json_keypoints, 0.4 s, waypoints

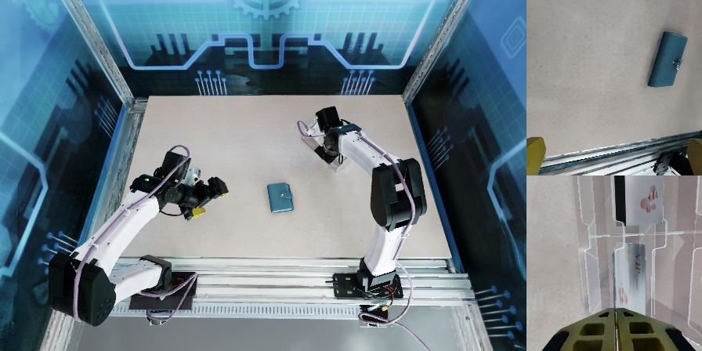R 434 -230 95, 45 -18 -88, 56 -71 43, 1. L 214 156 139, 21 -53 -82, 33 -76 57, 93. Camera -159 -6 953, 50 1 -87, 1 -100 -1
{"right": {"points": [379.9, -208.6, 200.5, 427.9, -222.4, 90.9, 439.3, -237.1, 99.6]}, "left": {"points": [189.4, 219.2, 237.9, 232.5, 113.0, 171.0, 195.7, 198.6, 107.0]}}

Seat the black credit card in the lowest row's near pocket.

{"right": {"points": [377.8, -203.5, 184.0, 426.0, -220.1, 74.9, 437.2, -234.1, 83.8]}, "left": {"points": [189.6, 219.1, 238.0, 232.8, 112.8, 171.3, 196.0, 198.8, 107.0]}}
